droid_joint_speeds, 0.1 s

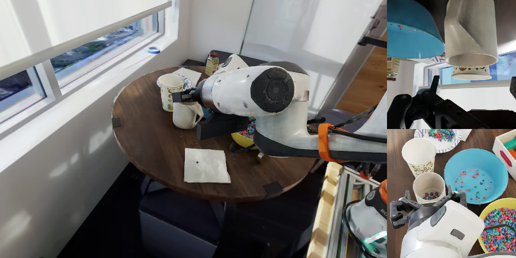R joints -74 -48 91 -139 -17 174 81, 607 117 134, 70 -44 -56, 53 85 -1, 88. Camera 317 584 471, 38 -66 -65, -81 -57 12

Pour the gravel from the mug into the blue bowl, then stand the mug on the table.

[-0.37, -0.11, 0.29, 0.11, 0.02, 0.17, 0.07, 0.00]
